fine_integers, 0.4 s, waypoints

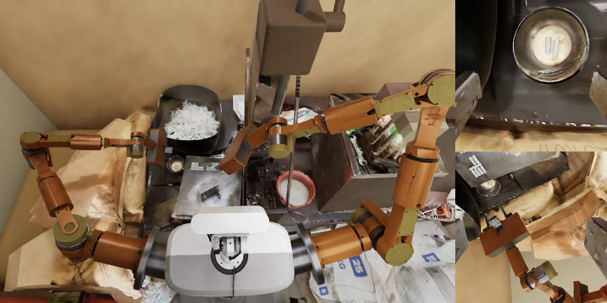R 278 13 500, 10 52 -85, -90 41 14, 59. L 499 285 169, 25 -22 -95, -96 8 -27, 57. Camera -152 13 1286, 51 -2 -86, -3 -100 1
27826,1286,49982,-14138,23083,5685,5920,49874,28461,16872,-20452,22772,-5110,5733

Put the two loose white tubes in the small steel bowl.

27836,1280,49988,-14005,23141,5685,5981,49679,28666,17672,-20450,22764,-5073,5986
